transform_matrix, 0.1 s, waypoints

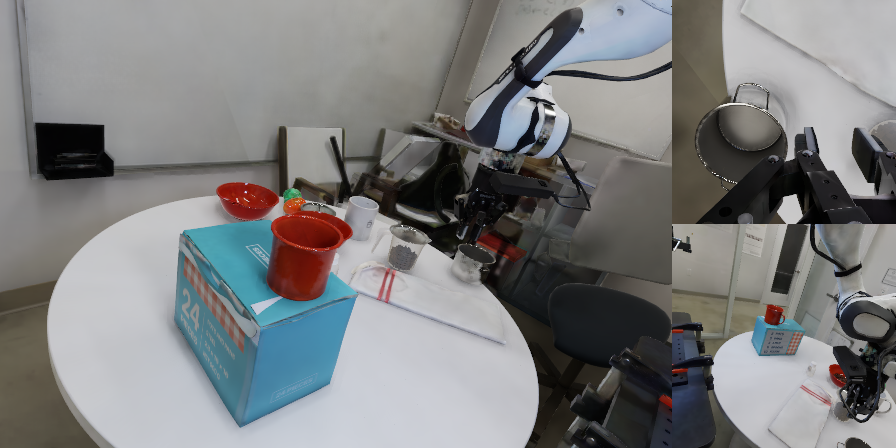R 549 -363 136, 1 -1 -100, 52 85 0, 32. Camera 247 500 464, 57 -72 -41, -69 -68 23
matrix: -0.852 0.524 0.014 0.549 0.524 0.852 -0.005 -0.363 -0.015 0.003 -1.000 0.136; gripper: 0.032

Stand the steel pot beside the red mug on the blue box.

matrix: -0.865 0.502 -0.002 0.560 0.502 0.865 0.005 -0.390 0.004 0.003 -1.000 0.119
